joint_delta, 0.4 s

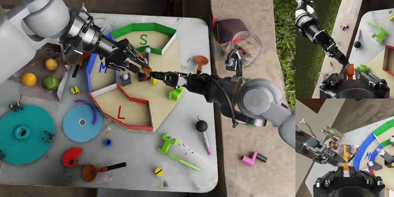R joints -139 -17 105 121 142 -24 3, 452 -24 257, 37 85 -37, 39 -51 -77, 12. L joints 137 43 -115 -93 -32 -33 59, 461 -9 260, -8 -74 -67, -31 66 -69, 20. Camera 122 -27 896, 37 1 -93, 4 -100 0

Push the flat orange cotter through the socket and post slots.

R500500500500500500500488 L499498499501499499501515
